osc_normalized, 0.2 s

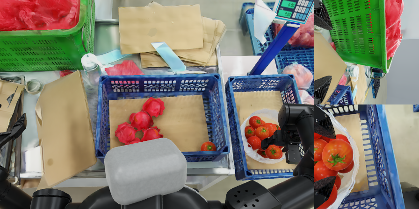R 295 -576 137, -14 -1 -99, 14 99 -3, 79. L 377 455 509, 90 -34 -26, -35 -94 1, 92. Camera 12 -26 1397, 38 -1 -92, -2 -100 1

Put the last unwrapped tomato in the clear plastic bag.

[0.010, -0.006, 0.022, 0.000, 0.000, 0.000, -0.86, 0.000, 0.000, 0.000, 0.000, 0.000, 0.000, -1.00]
